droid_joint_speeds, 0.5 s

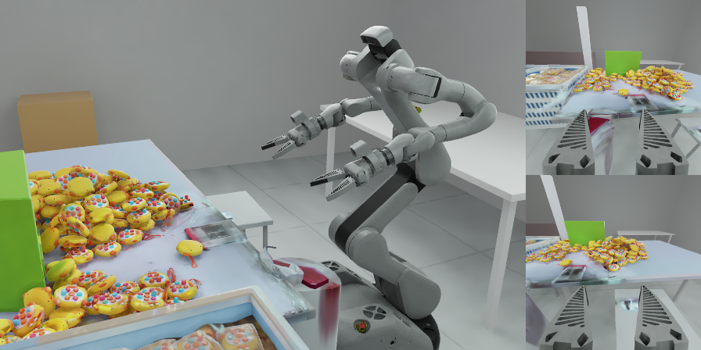R joints -128 2 7 -162 4 -17 5, 337 -257 196, 92 0 -40, 0 -100 1, 119. L joints 127 -2 -8 -162 -6 16 -6, 348 245 211, 93 -3 -36, -3 -100 2, 119. Base. Camera 1104 1706 862, -33 -88 -34, -94 35 0

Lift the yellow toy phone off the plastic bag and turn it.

[0.00, 0.00, 0.00, 0.00, 0.00, 0.00, 0.00, 0.01, 0.00, 0.00, 0.00, 0.00, 0.00, 0.00, 0.00, 0.01, 0.049, 0.007, 0.000]
